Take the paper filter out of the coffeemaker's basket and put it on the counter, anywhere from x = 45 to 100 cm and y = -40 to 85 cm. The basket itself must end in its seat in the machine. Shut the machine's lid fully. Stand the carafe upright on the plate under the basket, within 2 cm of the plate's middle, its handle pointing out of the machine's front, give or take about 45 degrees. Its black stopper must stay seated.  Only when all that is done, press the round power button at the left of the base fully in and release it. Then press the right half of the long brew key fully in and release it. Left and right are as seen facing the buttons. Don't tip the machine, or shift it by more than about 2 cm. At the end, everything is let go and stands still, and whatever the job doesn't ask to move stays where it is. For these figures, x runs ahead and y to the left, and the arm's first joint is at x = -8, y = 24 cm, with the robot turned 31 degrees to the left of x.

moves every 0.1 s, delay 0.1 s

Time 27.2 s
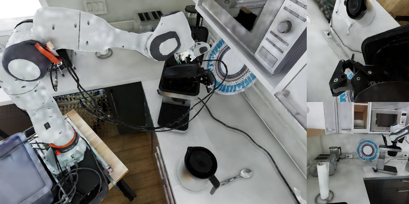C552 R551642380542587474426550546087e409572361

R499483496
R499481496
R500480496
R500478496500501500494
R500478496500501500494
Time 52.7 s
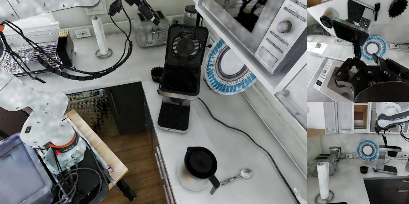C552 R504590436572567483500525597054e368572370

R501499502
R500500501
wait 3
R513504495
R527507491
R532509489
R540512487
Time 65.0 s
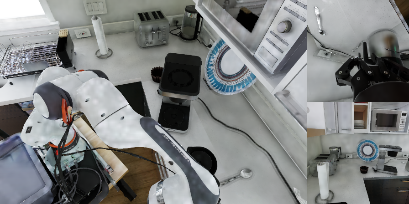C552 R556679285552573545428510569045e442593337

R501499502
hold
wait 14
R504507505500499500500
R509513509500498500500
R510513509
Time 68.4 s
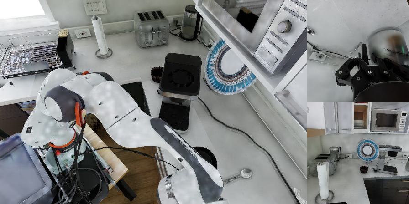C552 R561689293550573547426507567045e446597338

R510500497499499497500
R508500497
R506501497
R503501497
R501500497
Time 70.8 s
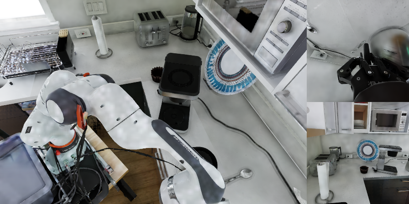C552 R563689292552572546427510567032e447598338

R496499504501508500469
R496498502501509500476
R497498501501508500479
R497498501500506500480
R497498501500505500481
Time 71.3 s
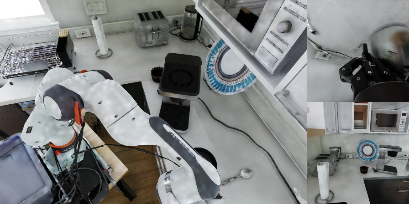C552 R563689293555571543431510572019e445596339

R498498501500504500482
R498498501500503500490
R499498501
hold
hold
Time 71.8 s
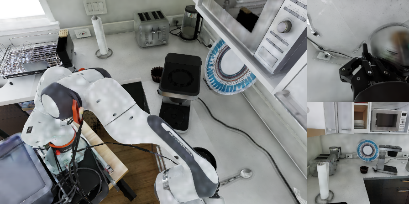C552 R562689292556572541433510574019e444594340

hold
hold
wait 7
R501485499502502500490
R501471499504503500490
R500458500505505499490
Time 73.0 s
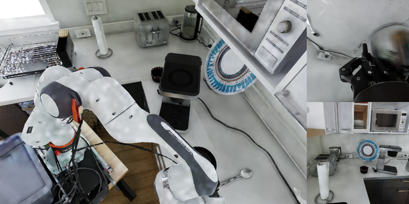C552 R562689293557571541434510574019e444594340

R499448500506505499490
R488450509506507499490
R477456519506508500490
R465469530504509501490
R457481537503509501490
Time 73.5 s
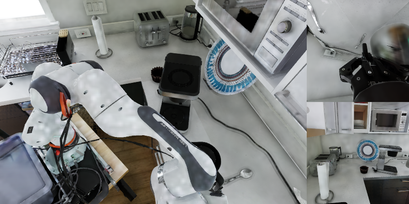C552 R561676293562568539441508580018e437588342

R463487533503507501490
R461489534503507501490
R461487533503507500490
R469485525502506499490
R467483529502506499490
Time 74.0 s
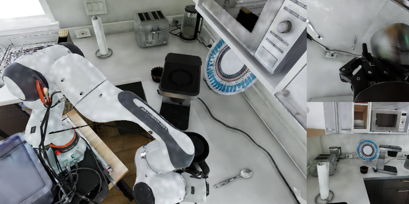C552 R549677303564570533449506586018e424578346

R467481531502508498490
R474480526502506498490
R474479528503506497490
R476477526503506496490
R477477523502507496490
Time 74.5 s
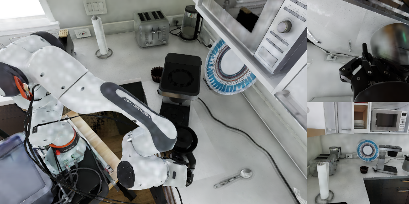C552 R537678311565571528456506590018e411573347

R485477518502505496490
R488476517502504496490
R492476514502504496490
R493476511502504496490
R495476510502504495490
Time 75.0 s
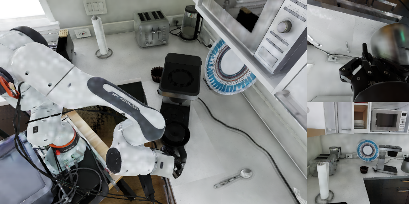C552 R529679317566571524461505592018e402570346

R497476509502504495490
R499476508501503495490
R500476507501503495490
R500476507501503495490
R502475506501502495490
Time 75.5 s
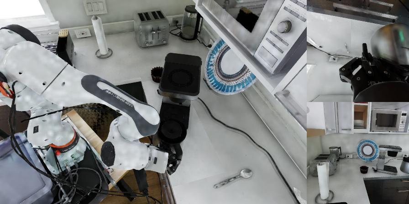C552 R526679320567571522464505593018e398570346

R504475504501501495490
R506475502501501495490
R508475500501501495490
R509475499500501495490
R509476499500501495490
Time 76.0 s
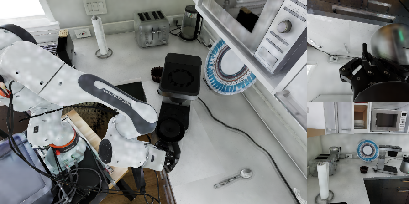C552 R524679321567571522465504594018e396569346

R509478499501501496490
R507483499501501497490
R505490498
R503497497
R502502497
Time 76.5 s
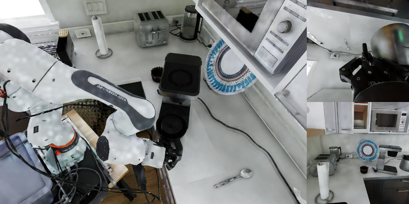C552 R526672322571567522466505594018e392569345

R501505497
R501505498
R501505499
R501504500
R502503500
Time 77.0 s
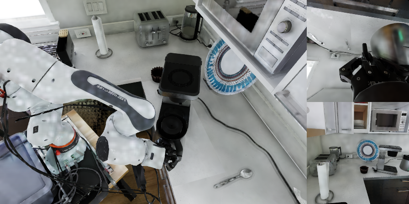C552 R526672321571567522467505594018e392569345

R502501499
R501500499
hold
hold
hold
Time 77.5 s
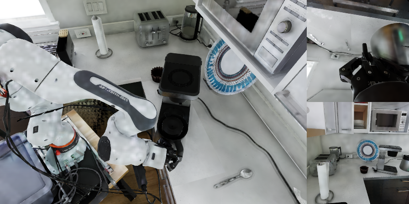C552 R526673321570568521467505594018e393569346

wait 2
R501501510
R503503519
R505504526
R505505528
R504506525
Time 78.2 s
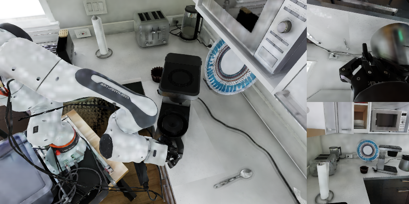C552 R527673325570568523465505594018e394569346

R502506516
R501506512
R500505509
R500504509
R501504510
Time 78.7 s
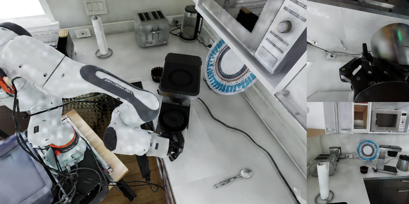C552 R529674331569568523465504594018e395569347

R501504511
R501504511
R501504508
R500504505
R499503502
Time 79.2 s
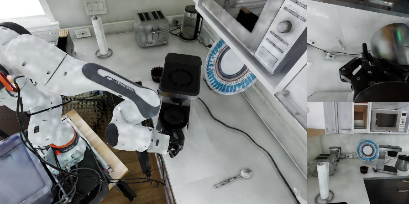C552 R529674335569568523465503594018e395569348

R499502500
R499502500
R499502500
R499502501
R499502501
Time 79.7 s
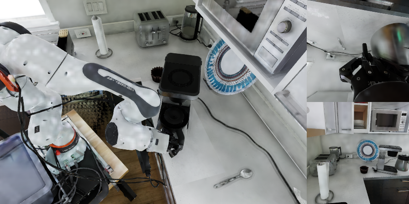C552 R529675335570568522466504594018e395569348

hold
hold
hold
R500502499
R500505499
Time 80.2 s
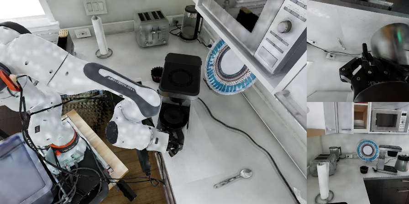C552 R529675335570568521466505594018e396569348

R500507500
R500509500
R501509501
R502509501
R502508501
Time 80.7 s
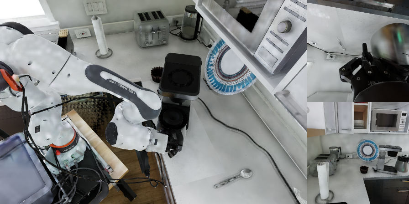C552 R528678335570568521467505594018e397569349

R503508501
R500500500500500500490
hold
hold
hold
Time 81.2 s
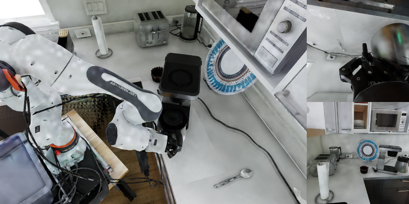C552 R528679335570568521467505594018e398570349

R501500503
R502500505
R504500508
R505500509
R505501510
R506501509501500500490
R506501509
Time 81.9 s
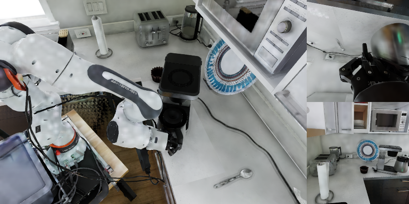C552 R529679338570568521466506594018e398570349

R506501510
R506501511
R507501511
R507500511
R507500511
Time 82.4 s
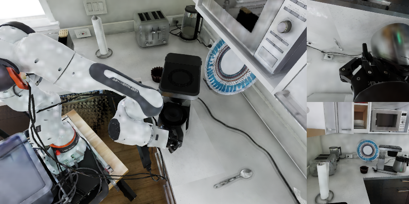C552 R529679341570568522466505594018e399570350

R506500508
R506500508
R505501508
R506501509
R506500510
